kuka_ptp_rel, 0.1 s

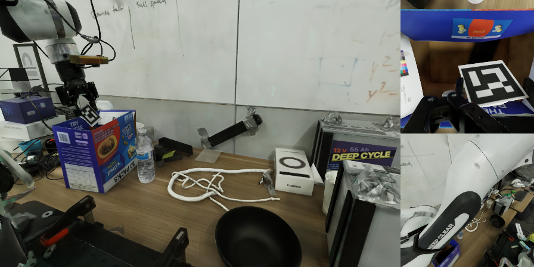R joints 14 28 35 -108 -31 121 -38, 434 412 257, 4 -19 -98, -97 -24 0, 71. Camera 1 -245 416, 84 42 -34, 44 -90 -3

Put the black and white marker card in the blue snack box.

PTP_REL {A1 0.19, A2 1.21, A3 -0.57, A4 -0.29, A5 -1.13, A6 1.37, A7 0.71}
GRIP(31.1)
